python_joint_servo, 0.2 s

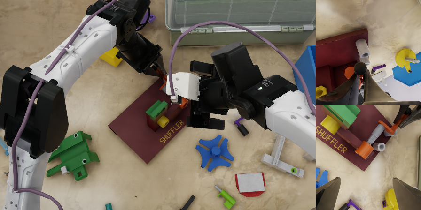R joints 28 88 59 -26 -19 -55, 312 -92 113, 29 55 -78, 95 -8 30, 89. L joints -27 133 116 -58 18 -73, 403 7 80, 5 -36 -93, 68 -67 29, 10. Camera 1 1 849, 38 1 -93, 0 -100 -1
right.servo_j([0.496, 1.535, 1.031, -0.452, -0.328, -0.966])
right.gripper.move(0.089)
left.servo_j([-0.473, 2.328, 2.019, -1.017, 0.306, -1.273])
left.gripper.move(0.010)

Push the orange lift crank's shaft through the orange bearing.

right.servo_j([0.496, 1.534, 1.031, -0.453, -0.328, -0.966])
right.gripper.move(0.090)
left.servo_j([-0.470, 2.328, 2.004, -1.008, 0.313, -1.270])
left.gripper.move(0.000)
